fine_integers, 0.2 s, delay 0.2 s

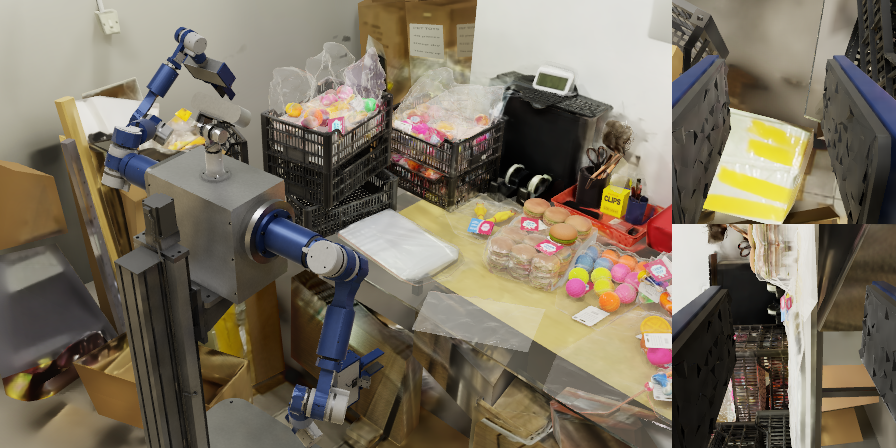R 315 -305 31, 99 -14 -1, -1 0 -100, 40. L 665 587 453, 56 2 -83, 5 -100 1, 30. Base. Camera -1109 -1303 1595, 66 53 -54, 63 -78 0
31532,-30501,3063,-11471,13144,-13049,3993,66546,58722,45327,-29927,-847,-9219,2990,0,0,0

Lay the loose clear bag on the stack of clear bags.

31536,-30512,3057,-11485,13145,-13067,3996,66547,58706,45339,-29928,-845,-9225,3006,1994,232,0
